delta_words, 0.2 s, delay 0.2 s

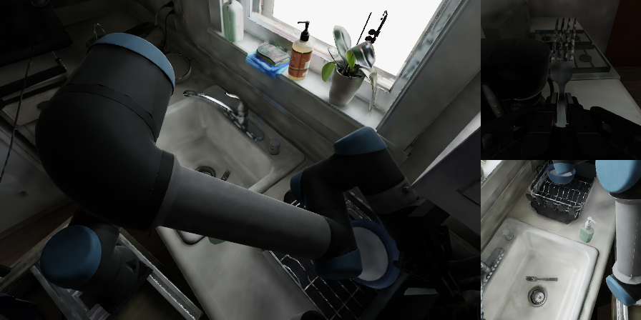R 356 453 70, 50 45 -75, -83 0 -56, 9. Camera 744, 0 80 60, 100 0 0

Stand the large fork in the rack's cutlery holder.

R right 18 down 91 near 19 tipaway 4 tipleft 4 close 9
